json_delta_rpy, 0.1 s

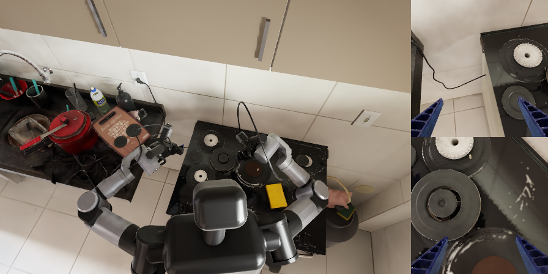R 452 -206 77, 44 28 -85, 53 -85 0, 87. L 528 138 132, 68 -39 -63, -50 -87 0, 99. Camera -141 22 1251, 52 -4 -85, -10 -99 -2

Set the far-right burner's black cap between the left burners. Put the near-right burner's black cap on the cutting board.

{"right": {"position": {"x": -5.2, "y": -28.0, "z": 2.1}, "rotation": {"roll": 0.2, "pitch": -0.1, "yaw": -2.2}, "grip": 0.83}, "left": {"position": {"x": -8.4, "y": -18.0, "z": -19.8}, "rotation": {"roll": -0.1, "pitch": 0.1, "yaw": -3.1}, "grip": 0.96}}
